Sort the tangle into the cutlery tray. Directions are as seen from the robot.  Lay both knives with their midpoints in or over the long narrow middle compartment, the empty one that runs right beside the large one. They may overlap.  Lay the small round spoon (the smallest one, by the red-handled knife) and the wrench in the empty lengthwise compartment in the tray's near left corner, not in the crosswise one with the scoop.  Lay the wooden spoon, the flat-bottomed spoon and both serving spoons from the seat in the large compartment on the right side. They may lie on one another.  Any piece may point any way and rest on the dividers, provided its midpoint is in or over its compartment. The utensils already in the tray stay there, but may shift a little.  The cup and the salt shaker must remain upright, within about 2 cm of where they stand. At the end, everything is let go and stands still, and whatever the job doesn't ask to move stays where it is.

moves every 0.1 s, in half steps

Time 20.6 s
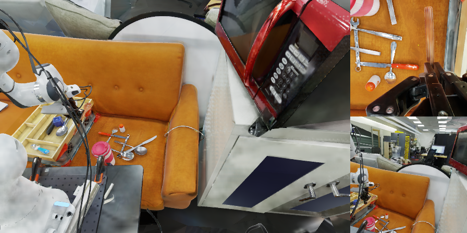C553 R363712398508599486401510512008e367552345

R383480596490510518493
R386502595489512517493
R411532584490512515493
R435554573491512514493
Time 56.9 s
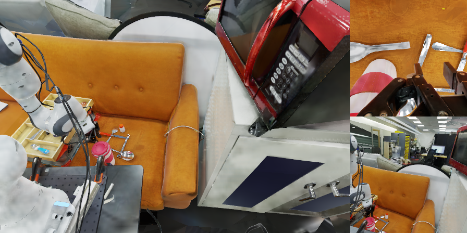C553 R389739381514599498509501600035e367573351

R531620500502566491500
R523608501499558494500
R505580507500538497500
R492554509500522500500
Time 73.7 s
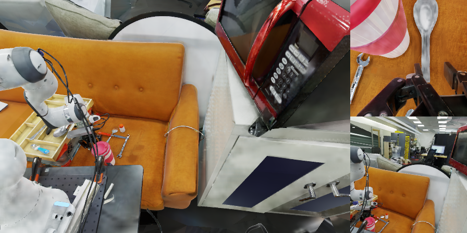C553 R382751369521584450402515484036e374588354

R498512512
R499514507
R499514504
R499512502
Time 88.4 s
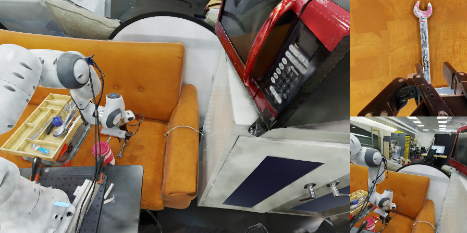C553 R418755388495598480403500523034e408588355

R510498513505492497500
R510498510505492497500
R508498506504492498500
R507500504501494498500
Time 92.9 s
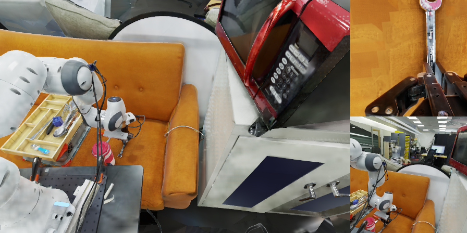C553 R420760390497598483402500519011e408593355

R526394506
R523414498
R514444489
R510470482
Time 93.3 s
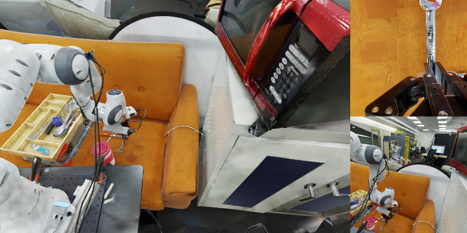C553 R422750392497599484402500520011e409584355

R508482484
R507484488
R509484495
R508484499
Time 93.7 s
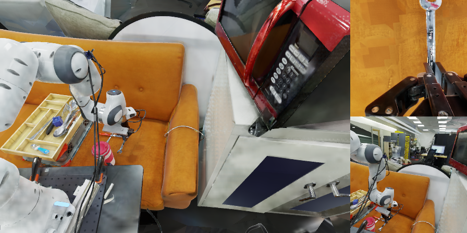C553 R422749390497598483402500520011e409583355

R507488501
R503494500
hold
R498504499
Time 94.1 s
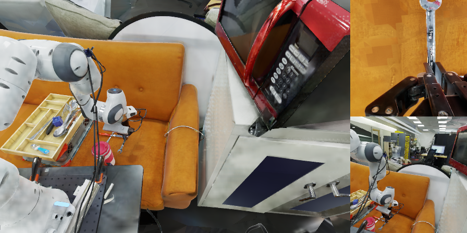C553 R423747390497598482402500520011e410581355

R497506500
R499506502
R497504503
R499504504
R499504504
R499504504
R499504504
R499504504
R499504504
R499504504
R499504504
R499504504
R499504502
R499506502
R500506500
R500504500
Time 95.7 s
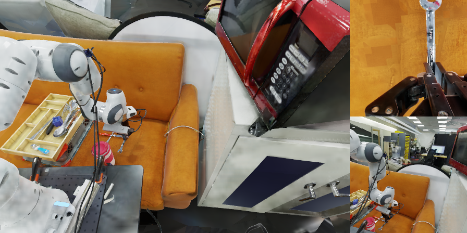C553 R423748390497598482402500519011e410581355

hold
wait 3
R502464510
R503428518503500500490
R504376529
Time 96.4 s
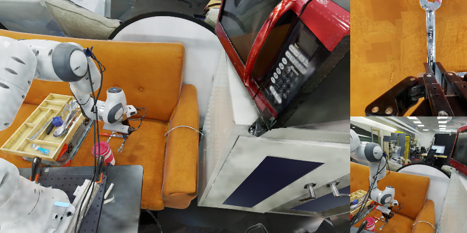C553 R423746393497599484402500519011e410579354

R503332531503500500490
R482304522
R463292511500500500490
R415318490
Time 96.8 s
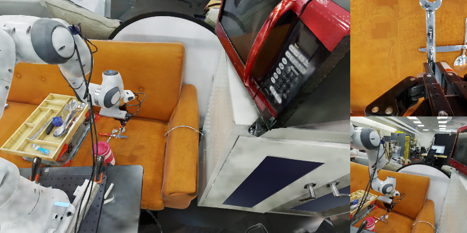C553 R422723402497599488402499519011e407562352

R375348473498502499490
R340400455
R322438446498502499490
R321466444501504498490
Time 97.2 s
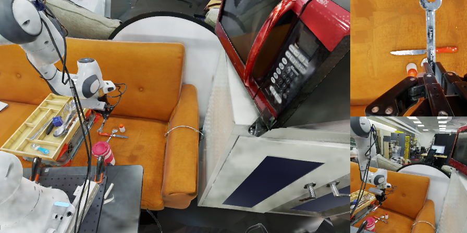C553 R398710401498599487402500517011e395549348

R326478451504504498490
R331482458506506499490
R334480463506506499490
R336478467506506499490
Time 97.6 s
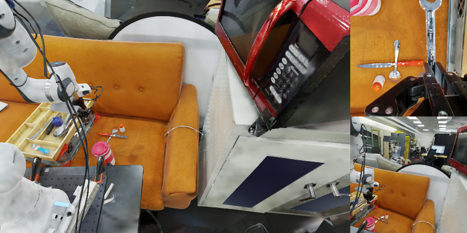C553 R370710396498599489401500517011e380547346

R336478470506506499490
R335478471506506499490
R334480476506506499490
R333482480506506499490
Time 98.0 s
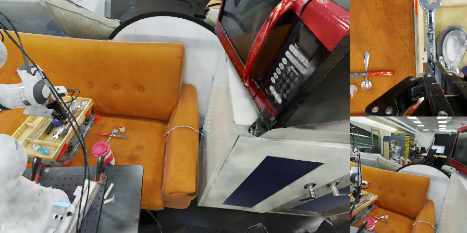C553 R343709391499600491401500517011e365547341

R332484484506506499490
R332490484506506499490
R335496484503506500490
R340506488501506498490
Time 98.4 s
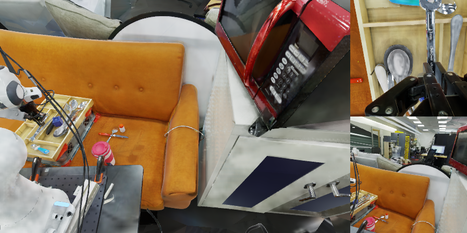C553 R316706388498600494401499517011e352549335

R341512492503506497490
R359526499503506497490
R373540504503506497490
R404548507500506497490
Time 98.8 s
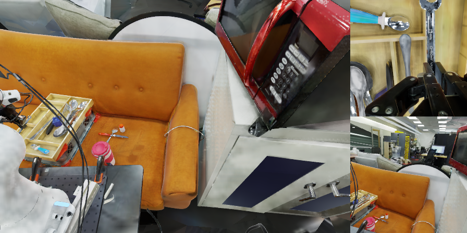C553 R293708385498600496402499518011e342555330

R429552512
R459552516
R479550516
R493548515
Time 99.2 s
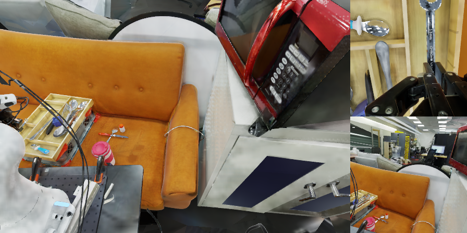C553 R286716385499600496402499518011e337564330

R500546510
R502540507
R501536506
R501526506
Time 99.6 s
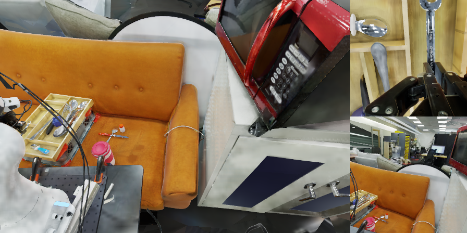C553 R286722386499600496402500518011e336569331

R501520506
R501516506
R502512504
R502508504
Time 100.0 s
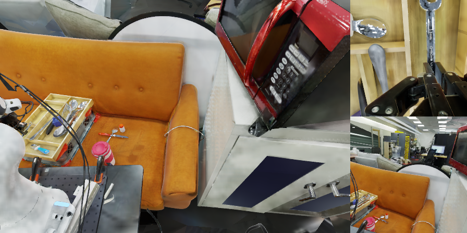C553 R286724386500600495402500518011e336572331

R502506504
R502502504502504501514
R501502506502504501511
R501500506502504501511
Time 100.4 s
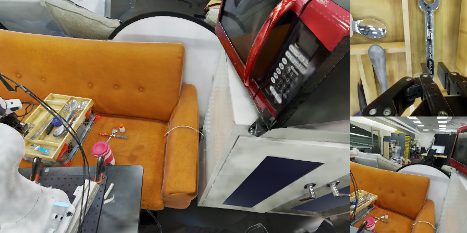C553 R286724386500600495402500518020e336572331

R501500506
R502500504
hold
hold
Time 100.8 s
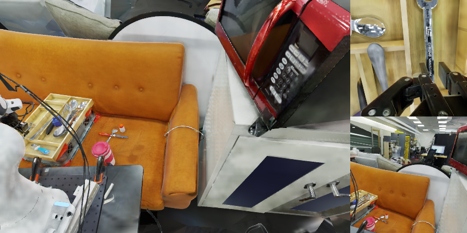C553 R286724386499600496402500520022e336572331

hold
hold
hold
hold
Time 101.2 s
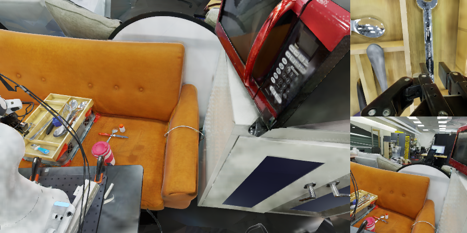C553 R286724386499600496402500520022e336572331

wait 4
R501464498
R501428498
R548408508500518500500
R597396514498534499500
R643414521497548497506
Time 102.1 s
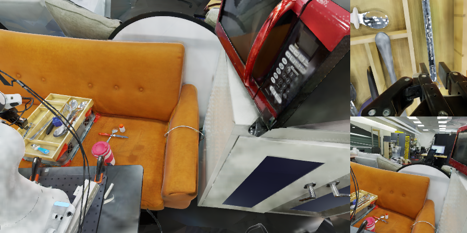C553 R291716390498600498404499529022e338565331

R668434526497554497506
R675456526498558499508
R672470527497558500500
R663478527497558500505
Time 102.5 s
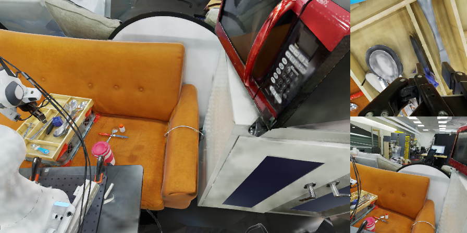C553 R317712398499600499417500555031e346557335

R657480530499558502500
R652484531499558502505
R650488532499558502500
R645508528499560502505
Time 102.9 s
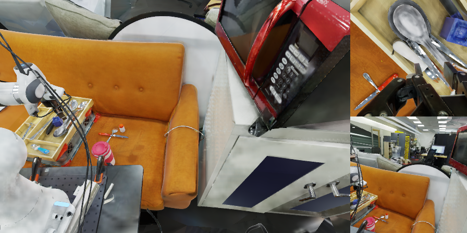C553 R343712405500600500437500578036e355555340

R640528524499564502500
R628562514499564502500
R619592506499564502500
R599624498499562502500
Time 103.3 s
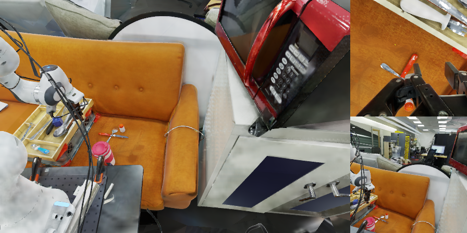C553 R365719407501600499466501594039e363560346

R582644497500560503500
R567654500502558504500
R560658502502556504500
R552646506502552504500
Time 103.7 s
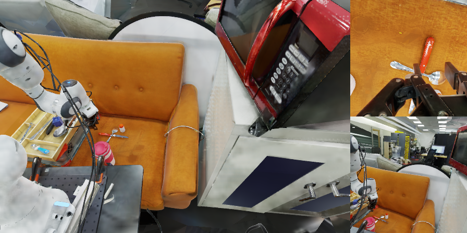C553 R380739404503600499494502600039e369576352

R544632510503548505500
R530608514503540505500
R519590515502532507500
R502560517502522507500
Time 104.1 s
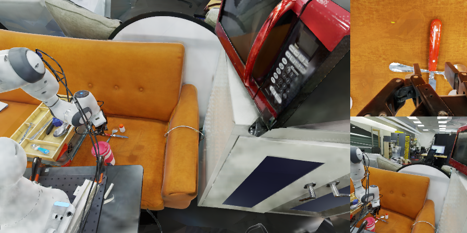C553 R388754403503600499513501599039e372590354

R490536518502514507500
R485518516502508507500
R483508515502504507500
R484506510502504507500
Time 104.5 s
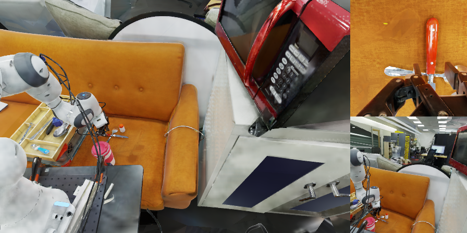C553 R388756404503600500516500599039e373594353

R485506506499504507500
R489506504501502506500
R493506502
R496504499
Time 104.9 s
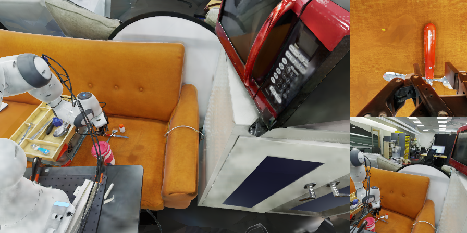C553 R387757405500600500518500598039e374594354

R497504500
R498502499
hold
hold
hold
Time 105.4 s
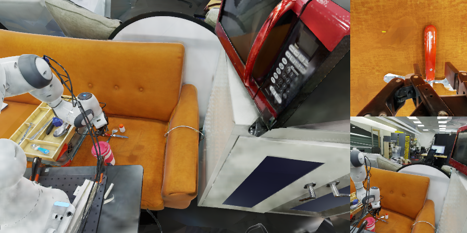C553 R386757405500600500518500598039e375595354

hold
R502504501
R500510503
R499512504
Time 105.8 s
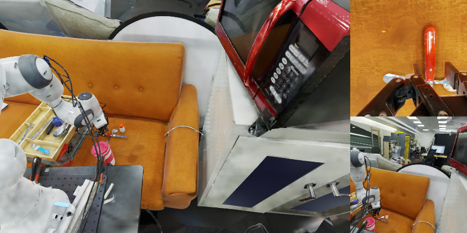C553 R386758405500600500517500599039e375595354

R499518504
R497520503
R497520503
R499520502
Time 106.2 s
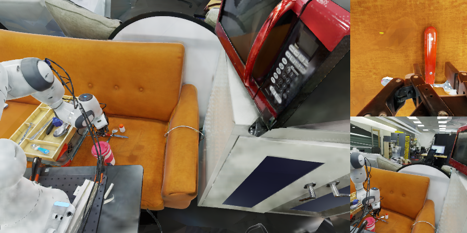C553 R386760406500600501517499599039e375597353

R499522502
R499520502
R499520502
R499518502
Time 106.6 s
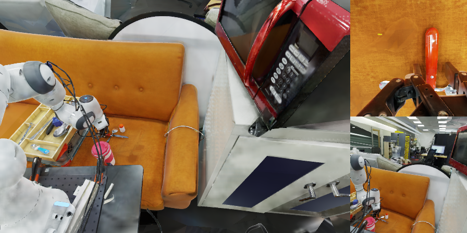C553 R386763406500600501516499599039e375600353

R500516500
R500516500
R500500500500500500500
hold
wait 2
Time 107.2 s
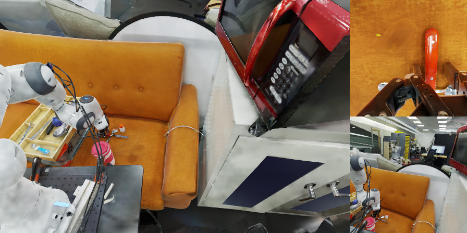C553 R386763406500600501516499599039e375601353

R501500498500500500462
R501500498500500500462
R501500498500500500463
R501502496500500500473
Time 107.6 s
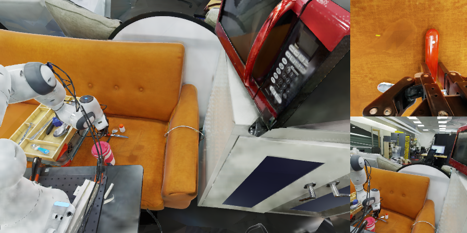C553 R386763406500600501516499599017e375601353

R501502496500500500483
R501502496500500500484
R501502496500500500484
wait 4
R501490496498502499490
R501478496496502499490
R501434496
R501392496
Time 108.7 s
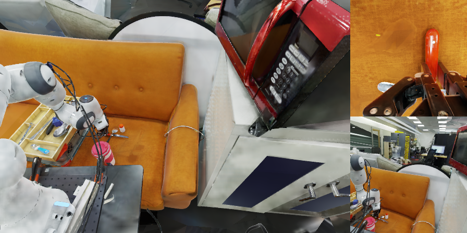C553 R386762407500600501516499599017e375599353

R501394496
R501410493
R500438484
R502462478494502498490
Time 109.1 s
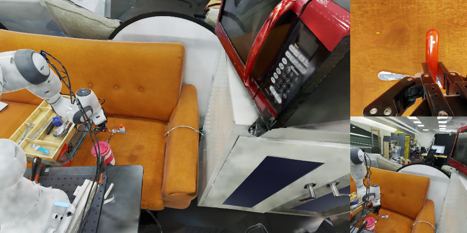C553 R386752409500600502517498599016e375591354

R501476480
R499486486
R498492493
hold
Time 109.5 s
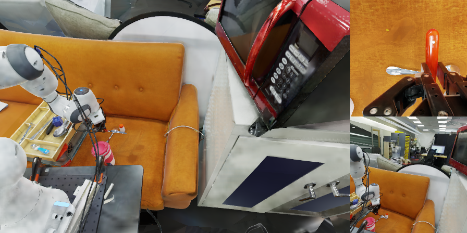C553 R386749406501600500517500599016e373587354

hold
R501504506
R501504506
R499504504
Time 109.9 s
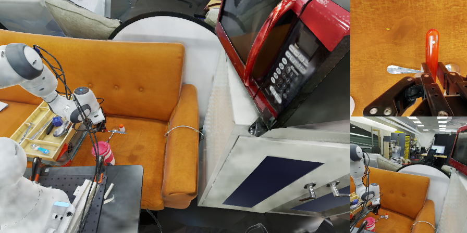C553 R386749405501600499517501599016e373586354

R498504506
R498504506
R498504506
R498504506
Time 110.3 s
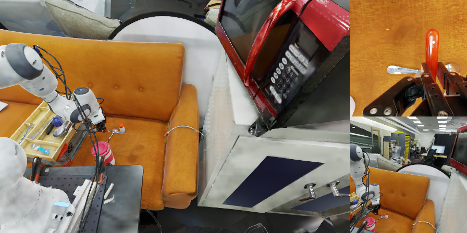C553 R386749405501600499517501598016e373586354

R498504506
R499506504
R500506503
R500506500
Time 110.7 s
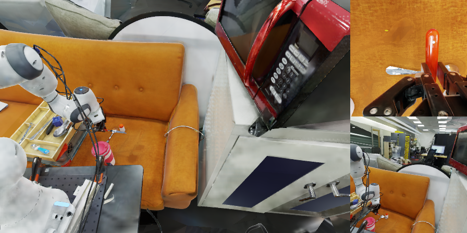C553 R386749406501600499517500598016e373587354

R500506500
R500506500
R502506501
R502504501
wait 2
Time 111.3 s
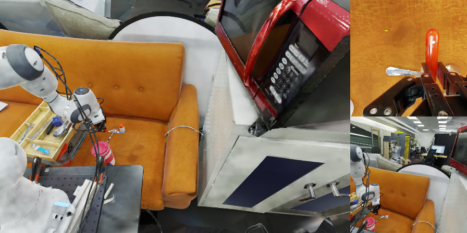C553 R386749406501600499517500598016e373587354

hold
hold
R491466498500486503490
R480430496501472506490
R467380493499452507490
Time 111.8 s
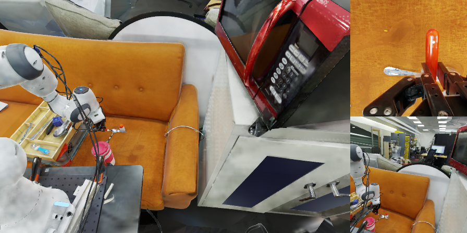C553 R384747407500600500511500599016e373584354

R456338485500440510490
R443314474497432510490
R435308460496428512490
R419326447494426511490
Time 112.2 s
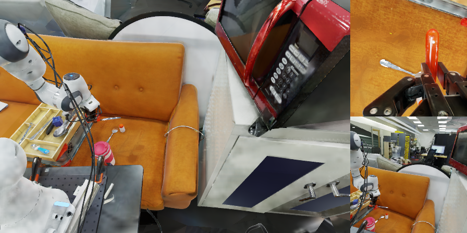C553 R376727410495600501480498598016e373567351

R408348438492424509490
R389382433491424508490
R375410435492424506490
R357440435493424505490
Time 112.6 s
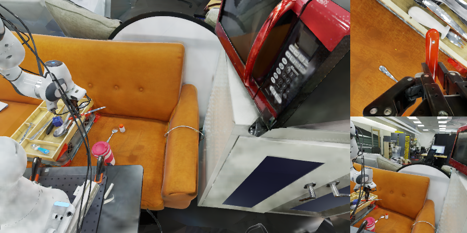C553 R358711405491599495446499584016e370552346

R346462439493424505490
R341478442492424504490
R338484448492424504490
R338486461492424504490
